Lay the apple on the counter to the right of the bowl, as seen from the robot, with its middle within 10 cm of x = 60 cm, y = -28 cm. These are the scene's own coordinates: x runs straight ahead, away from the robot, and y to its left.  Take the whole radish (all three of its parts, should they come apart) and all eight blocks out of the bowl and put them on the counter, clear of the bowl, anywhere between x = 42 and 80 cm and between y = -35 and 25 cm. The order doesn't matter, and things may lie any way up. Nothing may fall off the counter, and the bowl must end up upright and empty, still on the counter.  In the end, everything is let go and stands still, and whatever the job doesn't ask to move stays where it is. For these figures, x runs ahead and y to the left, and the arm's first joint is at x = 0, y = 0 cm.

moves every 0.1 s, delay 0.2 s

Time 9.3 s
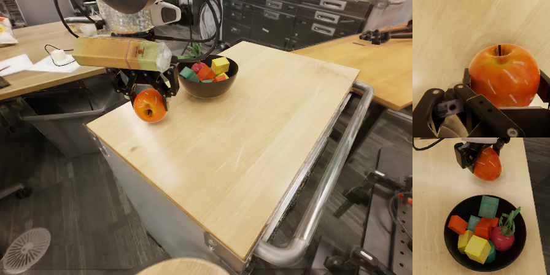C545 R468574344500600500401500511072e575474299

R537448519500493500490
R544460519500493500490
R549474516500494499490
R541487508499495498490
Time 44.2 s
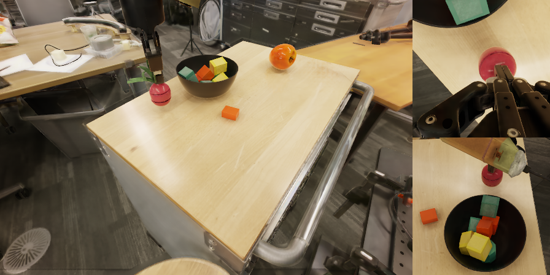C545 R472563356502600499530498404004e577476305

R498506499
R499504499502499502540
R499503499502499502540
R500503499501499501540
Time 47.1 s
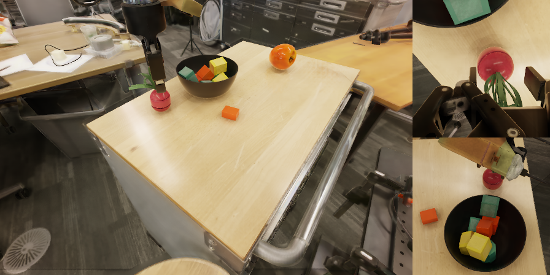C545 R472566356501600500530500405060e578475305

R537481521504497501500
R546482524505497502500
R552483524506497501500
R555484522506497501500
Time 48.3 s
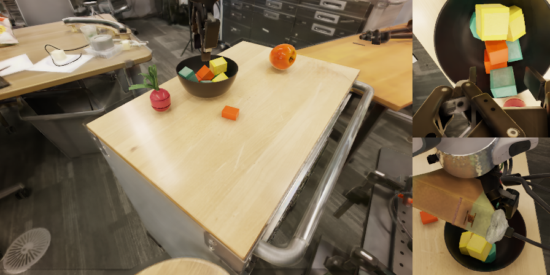C545 R498555376494599512534514407060e596458302

R528494507504497499500
R525494506504497499500
R521495504503497499500
R517498502503497499500
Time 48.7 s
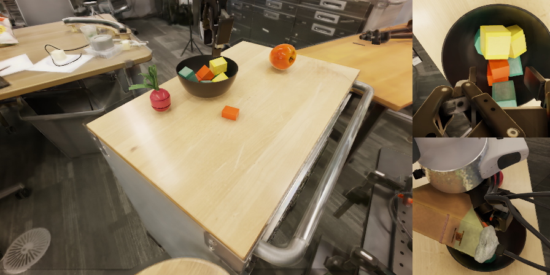C545 R504554380492599515535517408060e600455301

R513502501503498499500
R511505501503498499500
R511507501502498499500
R510506502502498498500
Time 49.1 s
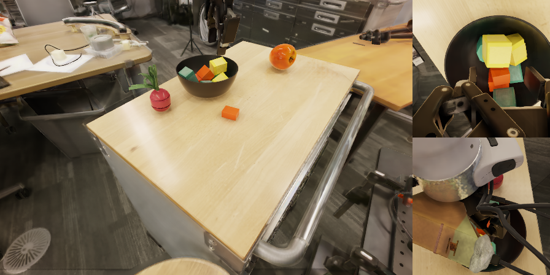C545 R506554381492598516536518408060e601454300

R509503502502498498500
R508501502502498498500
R507500502502498499500
R507500502502498499500
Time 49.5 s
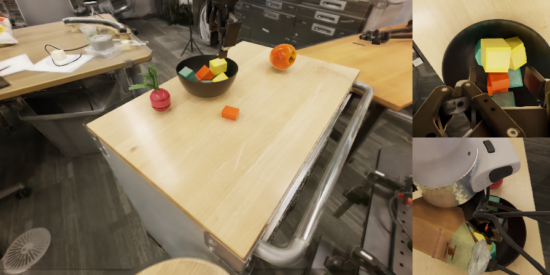C545 R507556381492598516536518408060e601454300

R507500502502498498500
R507500501502498498500
R506499501502498499500
R504499499
R503498498
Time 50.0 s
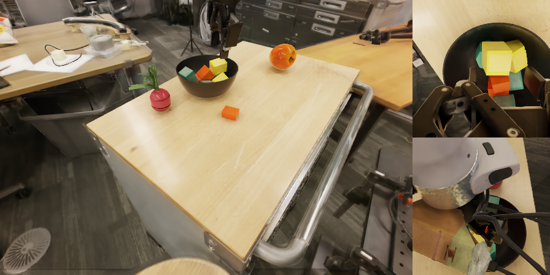C545 R508556382492598517537519409060e601454300

R502497498
R501498498
hold
hold
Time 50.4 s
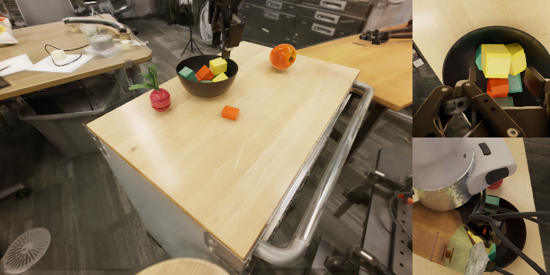C545 R509556382492598518538519409060e602454300

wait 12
R498506502
R497513503
R497519504501500500500
R497522505
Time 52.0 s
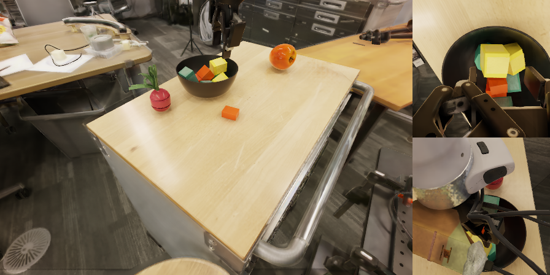C545 R509556381492598518538520410060e602454300

R498518505
R499516505
R500513505
R500512505
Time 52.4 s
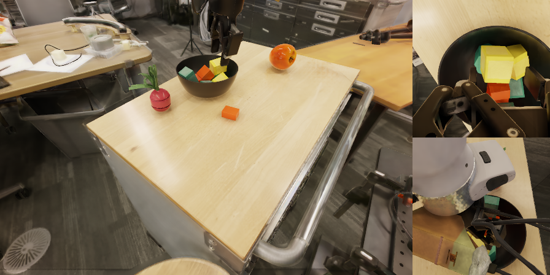C545 R508562382492598518539520410060e601455302

R500510504
R500510504
R500511504
R500511505
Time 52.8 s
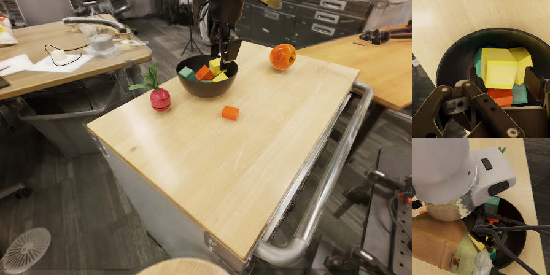C545 R508565382492598518539520410060e600456303

R500509504
R500506504
R500504503
R500502503
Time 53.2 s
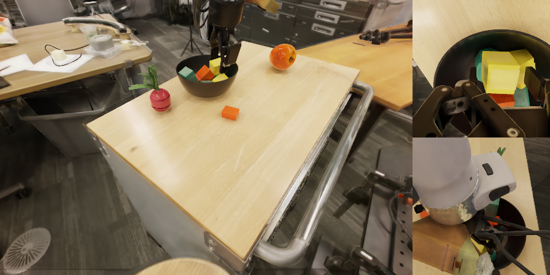C545 R508567383492598518540520410060e599457304

R500501503
R500501503
R500501502
R499501502500501500460
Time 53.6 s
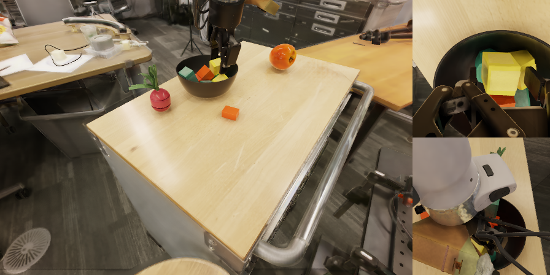C545 R508567383492598518539520410060e599457304

R499501501500500500460
R498501500500500500460
R498500500500500500460
R498500500500500500463
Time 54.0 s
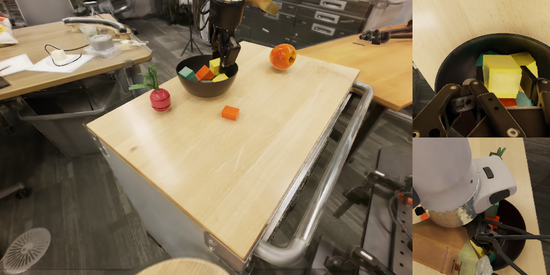C545 R509568384492598519538520410042e599457304

R499500499500500499466
R499500499500500499466
R499500500500500499466
hold
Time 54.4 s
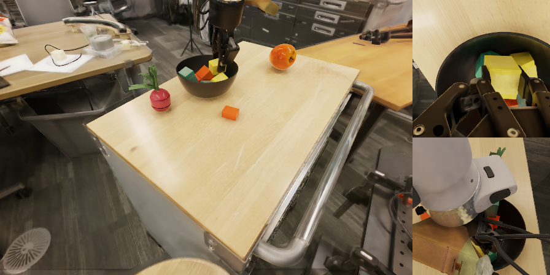C545 R508568384492598519538521410034e599457304

hold
R502500500
R503500500
R503500500
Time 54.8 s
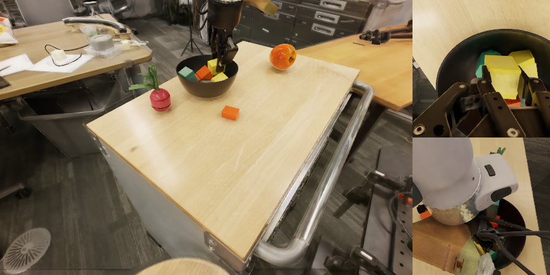C545 R507568384492598519538521410033e598458304

R502500500
R502500499
hold
hold
hold
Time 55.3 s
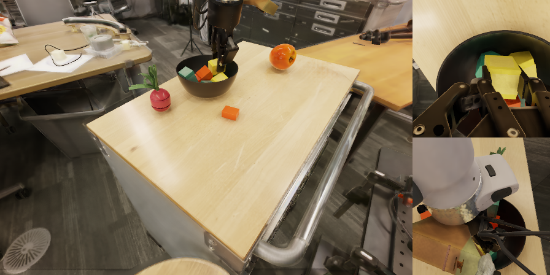C545 R508568384493598519538520410033e598458304

R503488500499499501490
R506474500
R520459503499497502490
R533447506498495504490
R544460507497494505490
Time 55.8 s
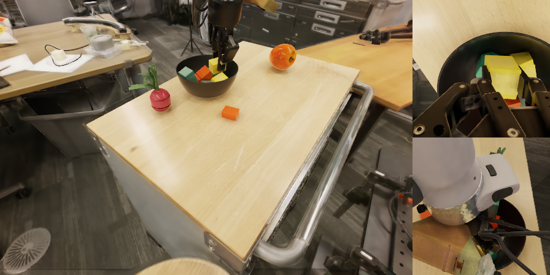C545 R509566384494598519538520410033e599457304

R550479505497493506490
R551499501497493505490
R536506495497494505490
R528517495498494506490
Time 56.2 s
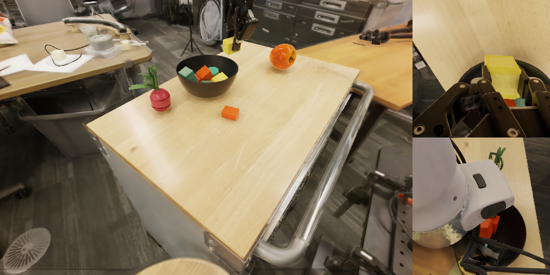C545 R520556390492598517540519410033e606453301

R523523496499494507490
R522528497499494507490
R518523498500495506490
R512522499500496506490
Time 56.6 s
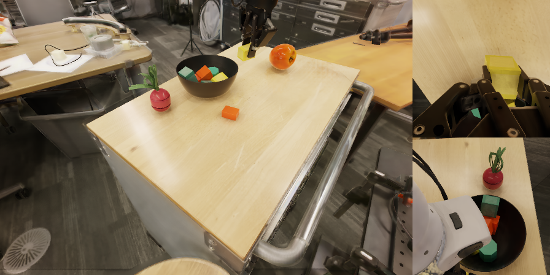C545 R530562391490598514543517411033e609451301

R505520499501496506490
R501519499501496506490
R499517499500496506490
R499514500500497506490
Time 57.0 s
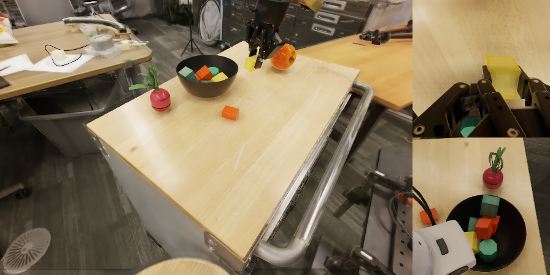C545 R535570391488598513545517412033e610452302

R498508500501497506490
R498506500501498505490
R497505500501498505490
R497505499501498505490
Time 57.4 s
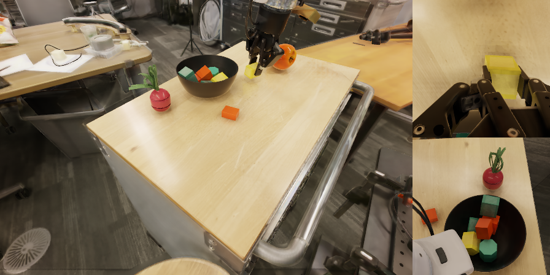C545 R536575391487598512546517413033e609453304

R496506500501498505490
R497507500501498505490
R497504500501498505490
R497502500501498505490
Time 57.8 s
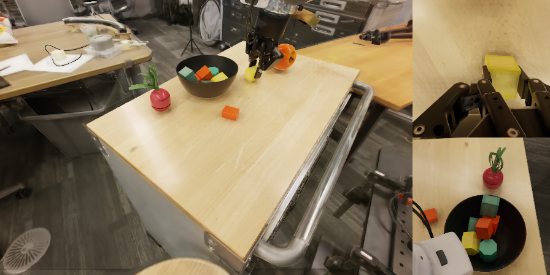C545 R536577391487598512546517413033e609454305

R497500500501498505521
R497499499501498505521
R497499499501498505521
R497499499501498504514
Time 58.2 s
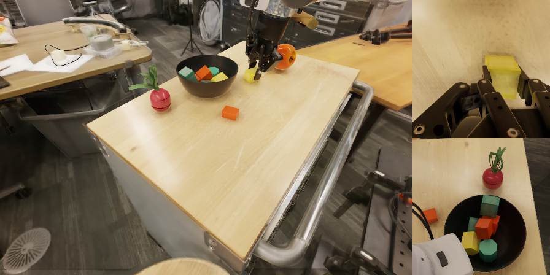C545 R536578391486598512546517413036e609454306

R499499500501498503500
hold
R500498499
R500498499
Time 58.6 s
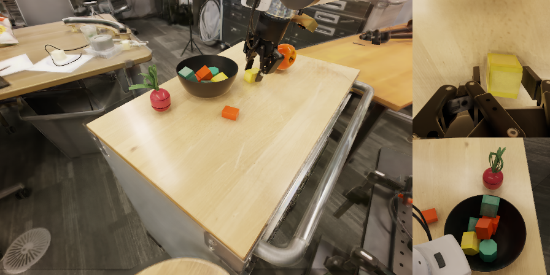C545 R535579391483598512547519414054e609454306

R500498499
R500498499
R501498499
R501498499
R501498499
R501498499
hold
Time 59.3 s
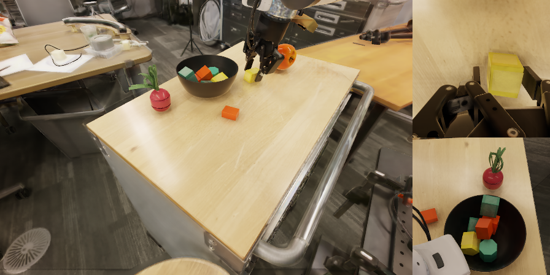C545 R535578391482598513547520414054e609454306

hold
hold
hold
hold
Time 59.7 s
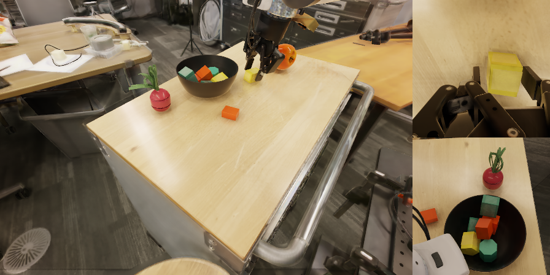C545 R535578391482598513547520414054e610454305

R498489499
R496477498498500499500
R486460493496499499500
R475446489493498498500
R464449487493497498500
R458458486493497498500
R456470487493498498500
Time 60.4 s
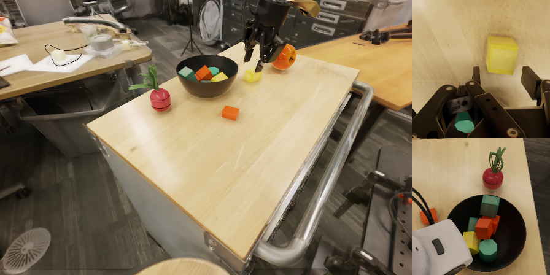C545 R532568388483598509549516414054e611452302

R454482487493499498509
R451489489492500498509
R449494491492500498506
R447497492492500498500
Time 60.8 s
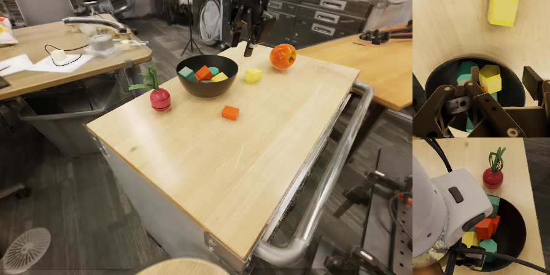C545 R521556382485599503553511416059e609451300

R446499492492500498500
R448500493493500498500
R459502498495501498500
R464503500495502498500
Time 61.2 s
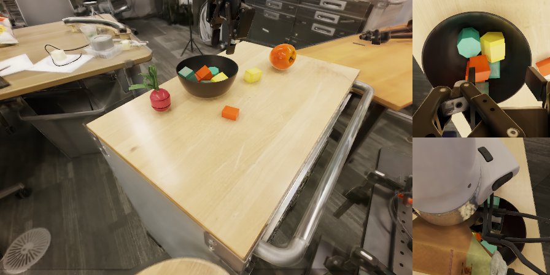C545 R508553376486599496556505417063e604455303

R469504502496502498500
R471504502496502498500
R473504502497502498500
R477504502497502498500
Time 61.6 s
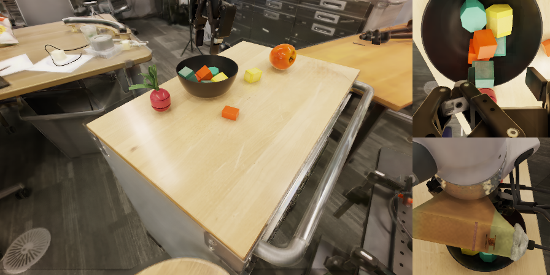C545 R499552373487599492557501418063e599459306

R482505504498502498500
R486508505499502498500
R489511506499503498500
R491514506499503498500
